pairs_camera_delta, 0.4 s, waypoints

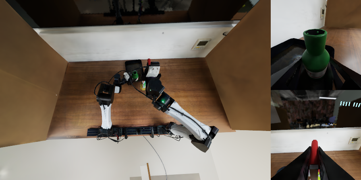R 80 -145 549, 3 -93 36, 100 4 1, 18. L -17 -132 954, 83 -43 36, 54 79 -31, 66. Camera 910, -1 -37 -93

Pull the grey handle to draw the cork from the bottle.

R: position x=-5 y=+24 z=+67 rotation rx=-2.3 ry=+1.7 rz=-0.7 grip=-18 | L: rotation rx=+0.0 ry=+0.0 rz=+0.0 grip=-34
